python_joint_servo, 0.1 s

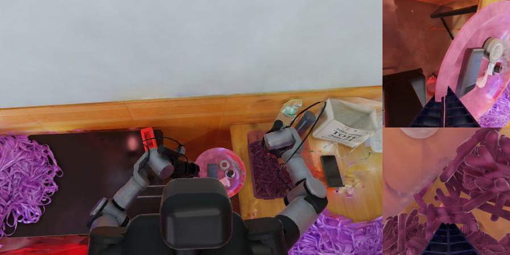R joints -41 -52 34 -63 -53 68 -38, 433 -429 12, 19 -16 -97, -65 -76 0, 0. L joints -32 20 -33 -101 51 80 37, 313 -56 81, 5 -56 -83, 7 -82 56, 4. Camera -15 -10 1331, 42 -2 -91, -5 -100 0
right.servo_j([-0.718, -0.907, 0.599, -1.093, -0.929, 1.192, -0.659])
right.gripper.move(0.000)
left.servo_j([-0.554, 0.343, -0.578, -1.761, 0.882, 1.393, 0.645])
left.gripper.move(0.004)

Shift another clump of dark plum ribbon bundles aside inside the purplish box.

right.servo_j([-0.718, -0.906, 0.603, -1.096, -0.918, 1.194, -0.651])
left.gripper.move(0.000)
